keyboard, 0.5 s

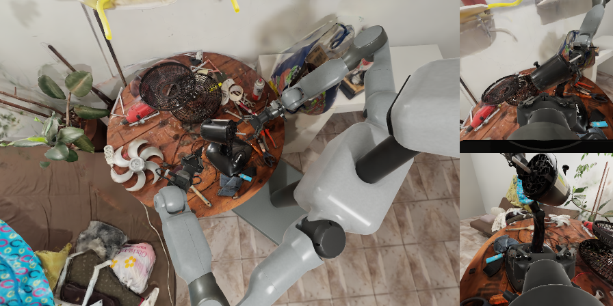R 53 1032 393, -79 43 -44, -53 -10 85, 89. L -117 873 267, 25 52 81, 90 19 -40, 0. Camera 1190, 0 96 27, 100 0 0

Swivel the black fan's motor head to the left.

R> a12 f7 s10 k1 j2 L> d1 f7 w7 i1 e1
